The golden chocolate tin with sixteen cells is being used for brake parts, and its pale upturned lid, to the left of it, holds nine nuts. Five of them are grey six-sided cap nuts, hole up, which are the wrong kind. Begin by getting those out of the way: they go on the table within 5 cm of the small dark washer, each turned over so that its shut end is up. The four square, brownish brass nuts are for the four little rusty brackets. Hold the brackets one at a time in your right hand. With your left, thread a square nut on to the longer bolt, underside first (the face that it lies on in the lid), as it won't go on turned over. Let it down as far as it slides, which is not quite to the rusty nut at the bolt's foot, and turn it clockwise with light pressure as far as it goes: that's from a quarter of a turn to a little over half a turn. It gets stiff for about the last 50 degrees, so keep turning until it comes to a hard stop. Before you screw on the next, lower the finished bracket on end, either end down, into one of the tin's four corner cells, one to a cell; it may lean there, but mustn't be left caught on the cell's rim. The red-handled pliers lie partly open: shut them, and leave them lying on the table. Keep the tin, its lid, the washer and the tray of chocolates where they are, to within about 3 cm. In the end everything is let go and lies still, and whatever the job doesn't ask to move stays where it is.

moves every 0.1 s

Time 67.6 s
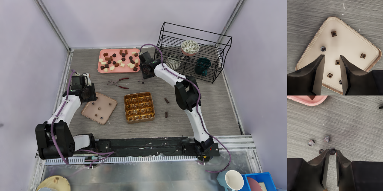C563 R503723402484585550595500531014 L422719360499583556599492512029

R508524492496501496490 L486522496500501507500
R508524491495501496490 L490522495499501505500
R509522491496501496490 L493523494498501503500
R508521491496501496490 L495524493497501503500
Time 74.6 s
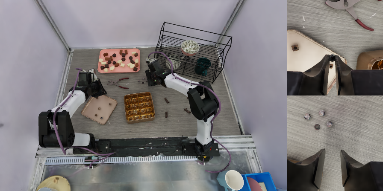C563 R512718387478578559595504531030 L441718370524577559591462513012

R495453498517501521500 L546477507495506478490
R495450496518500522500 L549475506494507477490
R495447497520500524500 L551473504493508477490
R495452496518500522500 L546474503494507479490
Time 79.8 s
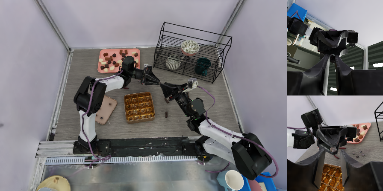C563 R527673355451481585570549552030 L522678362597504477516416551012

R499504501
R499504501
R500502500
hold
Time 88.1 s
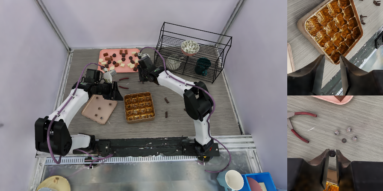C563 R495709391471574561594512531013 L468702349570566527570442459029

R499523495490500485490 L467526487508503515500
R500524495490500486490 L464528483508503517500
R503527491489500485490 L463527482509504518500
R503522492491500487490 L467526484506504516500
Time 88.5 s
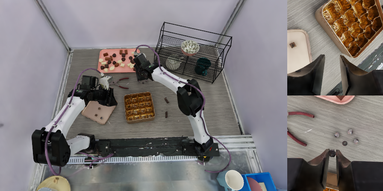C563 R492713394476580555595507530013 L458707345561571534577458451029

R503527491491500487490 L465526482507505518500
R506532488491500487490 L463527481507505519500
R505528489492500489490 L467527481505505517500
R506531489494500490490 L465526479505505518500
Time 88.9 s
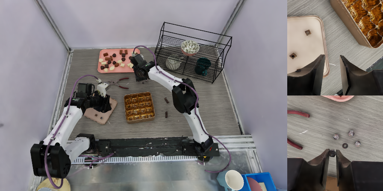C563 R492719394481584550595503530013 L449712340551576541580476445029

R507529488495499491490 L466525481505506518500
R505525489496499493490 L469526480503505516500
R505524490497499493490 L472526481501505514500
R505525490497500494490 L477525484500505512500
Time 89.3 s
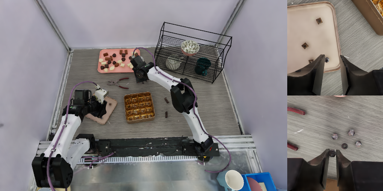C563 R492723394483586549595502530013 L441717337542578546579492440029

R504525490498500494490 L480525485499504510500
R505524490498500494490 L484523487498503508500
R504523490498500494490 L488520490498502506500
R504521490498500494490 L492519493497502504500
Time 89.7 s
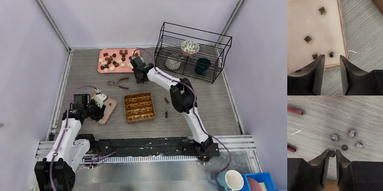C563 R492725394483586549595502530013 L438721334538580546578498437029

R505520490498500494490 L494519494496501503500
R505520489497500494490 L494518497497501502500
R505520489497500494490 L494516499
R505520489497500494490 L495517499
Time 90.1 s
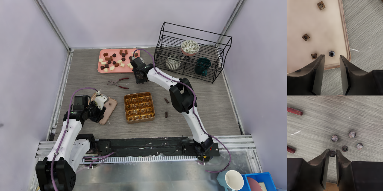C563 R492726394483586549595502530013 L437724333537581545577500437029

R505519489498500494490 L496513500
R505518489498500494490 L497511499
R505518489498500494490 L498508500
R505516489498500494490 L498508499
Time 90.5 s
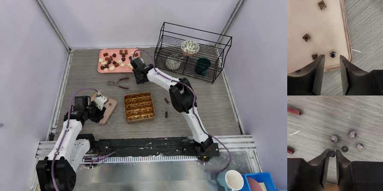C563 R492727394483586549595502530013 L436725333537581546577501436029

R505516489498500494490 L498508498
R504514490497500495490 L498509497
R503510494498500496490 L499508497
R504505497 L500505498
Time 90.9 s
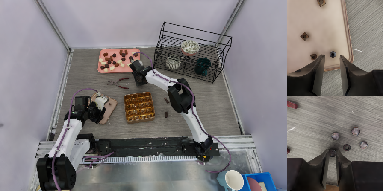C563 R492730392486587548595498531013 L436727333537582544577499437029

R504501499
R503500499
R503500498
R502500498
R502500498
R502500499
R502500499
R502500499
R502500498
R502500499
R502500499
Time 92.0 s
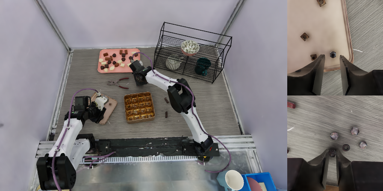C563 R492730392487587548595498530013 L436728333537582544577499437029

R502500499
hold
hold
hold
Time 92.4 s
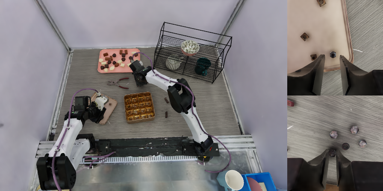C563 R493730391488587547595497530013 L436728333537582544577499437029

hold
L500504499
L500507499
L500509499
L501508501
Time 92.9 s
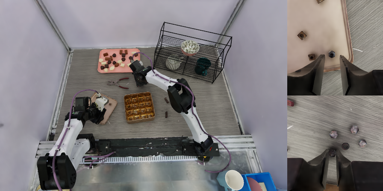C563 R493730391488587547595497530013 L436730332537582543578498437029

L501508502501501501500
L501505503
L500505503
L499505504
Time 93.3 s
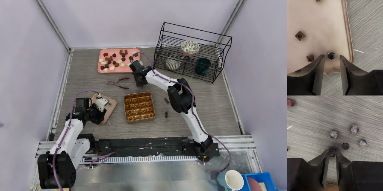C563 R493730391488587547595497530013 L436732332537582543578498437029

L499504503
L500502503
L500500503
L499500503
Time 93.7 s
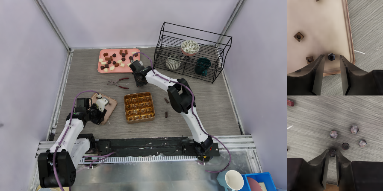C563 R493730391488587547595497530013 L436733332537583543578498437029

L499500502
hold
hold
hold
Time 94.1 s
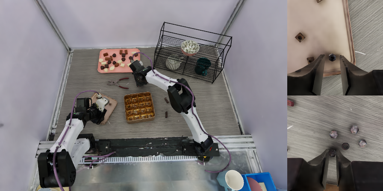C563 R493730391488587547595497530013 L436732332537582543578499437029

hold
hold
hold
R499500500500500501518 L499501499500500500470
R499500500500500501518 L500501499500500500470
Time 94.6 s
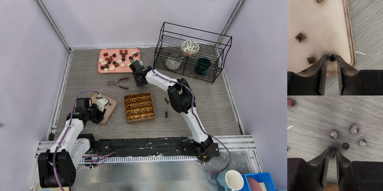C563 R493730391488587547595497530021 L435732333537582544577499437015

R499500500500500501516 L500500500500500500481
L500500499500500500489
L500501499499500500489
L500500499500500500489
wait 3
R498487502503500502500
R497474504505500504500
R498465503507500506500 L500489506507500500490
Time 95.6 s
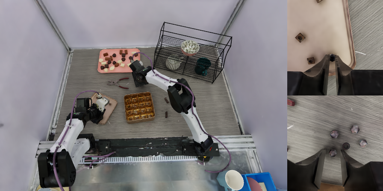C563 R493730391487587547595498531030 L435732333537582544577499437011

R499457502509500508500 L500476513515500500490
R500453501510500509500 L509468520514497494490
R498450503512500511500 L519465524508495487490
R496456505511500511500 L522472520501495485490
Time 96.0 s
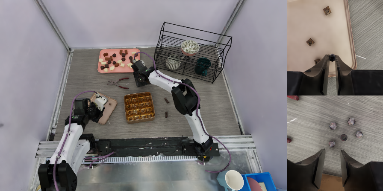C563 R495724388484585550595500531030 L437727336538576553579504438012

R498462504511500511500 L529466525499495480490
R499467503511500510500 L533458531501494478490
R500470503510501509500 L531458530502494479490
R501465503511501511500 L535456531502494477490
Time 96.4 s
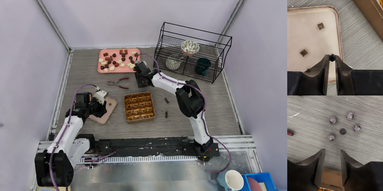C563 R496722386480583553595503531030 L444722341546573551582488443012

R502460503513501513500 L538456530500494476490
R502462502512501512500 L534460527500496478490
R503458502513501514500 L536457529499496477490
R502456502515501515500 L538456529498496475490
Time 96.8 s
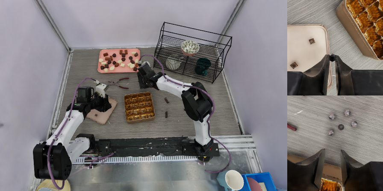C563 R499718383475578558595507531030 L452715346555567550581471449012

R503462501513501514500 L535459526499497478490
R504459500514501515500 L538456526498497477490
R503455500516501517500 L539454526497497476490
R503461499514501515500 L534458523498498479490
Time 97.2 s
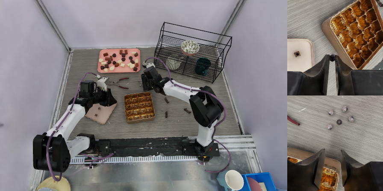C563 R503714379469571563594512532030 L461709351564560548577454456012

R505456498515501517500 L537456523496499477490
R505453499517501519500 L540456522494500476490
R504460499514502516500 L535459519496501480490
R505456497515502517500 L537457520495501478490
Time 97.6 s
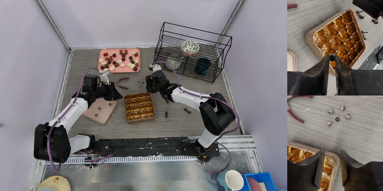C563 R508709375464562570593517533030 L469703355572554544569438462012

R504453497517502519500 L539455519493501477490
R505461496514501516500 L533459517495501480490
R507457495515501517500 L536457517493502479490
R507453496516501519500 L538455516492502478490
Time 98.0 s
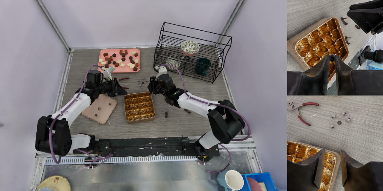C563 R511703371458551575591523534030 L477698358579546540559424471012

R512453489517501521500 L544453517488504476490
R514450487518501522500 L546453516486506476490
R513446488519501522500 L545455513484507476490
R512446487520500522500 L544455511483507477490
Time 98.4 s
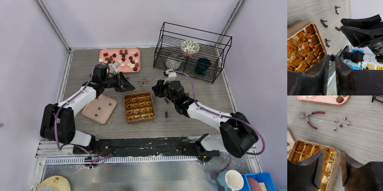C563 R518696365453535581587532537030 L488691362588538530543411485012

R513448486519500522500 L543456508482508477490
R514450485519500522500 L542456507482509478490
R514450484519500522500 L540459505482510479490
R515450483519500522500 L539461504481511481490
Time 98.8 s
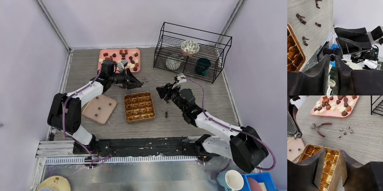C563 R523688359450516585582539541030 L500686364594528518528404504012

R515451482518499521500 L538464501480512483490
R516451482518499521500 L536466500480513484490
R512456485516499519500 L535469498479514485490
R508462488515499517500 L533471497479514486490
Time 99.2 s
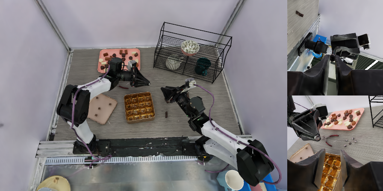C563 R528679354450497586576546546030 L510683365598519504518405525011

R503471493511499512500 L524473497486512489490
R500478497508499510500 L521475496488512491490
R498480500507499508500 L518477495489511492490
R497483501506499507500 L519479496490511493490
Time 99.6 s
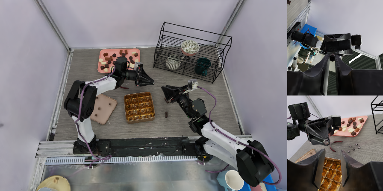C563 R529676353450489586573547549030 L515682364599513494514409539011

R498487500505499506500 L515483495492509494490
R497487500504499505500 L513484496494509495490
R497487501504499505500 L511483497495508495490
R496489502504499505500 L513483498495508495490
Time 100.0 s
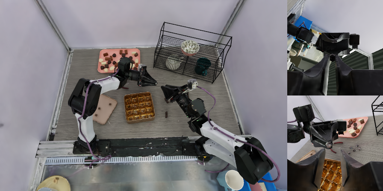C563 R528676354450488586573548549030 L518682363599510487515413547012

R496489503504500505500 L513486496495508495490
R495487503504500505500 L513487496495509496490
R496485502504500505500 L512486496496508496490
R496483500505499505500 L509484498498507496490
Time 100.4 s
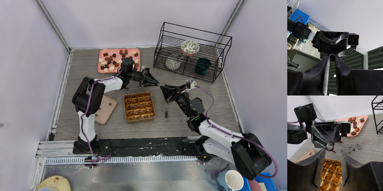C563 R527678355450489586573548549030 L521683362598508482517417553012

R497482499505499505500 L506484498500505496490
R497481499505499505500 L504484499502504496490
R497482499505499505500 L504485499503503497490
R497483499504499505500 L504486499503503497490
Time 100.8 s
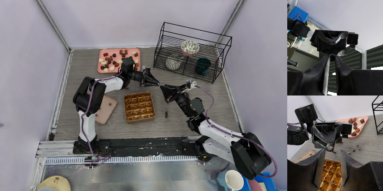C563 R527677355450487585572548550030 L521682362598507480516417554012

R497484499504500504500 L504487499503503497490
R498487499503500503500 L504489499502503497490
R499490500502500502500 L503493499502502498490
R501492502 L501498500
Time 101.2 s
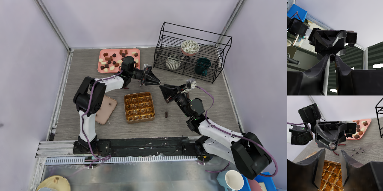C563 R526675355449484584570548552030 L522678362597504478516416552012

R502493502 L500500500
R502496502
R502499501
R502501501
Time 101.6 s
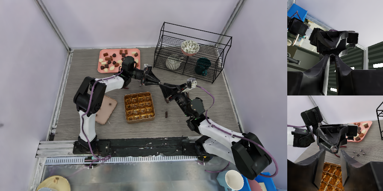C563 R526673355449483584570549552030 L522678362597504477516416551012

R502502501
R501502501
R501502501
R500502500
R500502500
R500502500
R500502500
R500502500
R500503500
R500502500
R500502500
R500502500
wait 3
R498501502
R496502505
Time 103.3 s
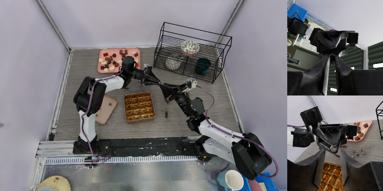C563 R526674355449484585570549552030 L522678362597504477516416551012

R496502505
R495500506
R495495506503500502500
R494493506503500502500
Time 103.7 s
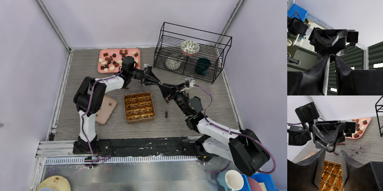C563 R525677357449487585571549550030 L522678362597504477516416551012

R494493506503500502500
R496491504504500503500
R497490502504500503500
R498491500504500502500
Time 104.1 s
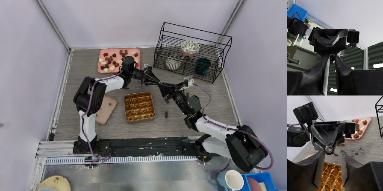C563 R524677358449487585571549550030 L522679362597504478516416551012

R498491500503500502500
R498491499503500502500
R498491499503500502500
R498492499503500502500
R498494499
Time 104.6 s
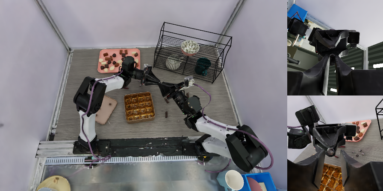C563 R524675358450484585571549551030 L522679362597504478516416551012

R498497500
R499500500
R499502500
R500502500
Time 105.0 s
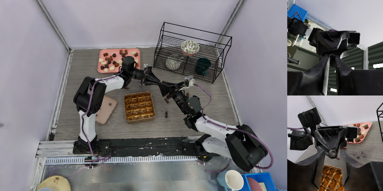C563 R524674358450482585570549552030 L522679362597504478516416551012

R500502500
R500502500
R500502500
R500502500
R500502500
R500502500
R500502500
R500502500
R500502500
R500502500
hold
R500502500
R500502500
R500502500500500499470
R500501500500500499470
R500501500500500499481
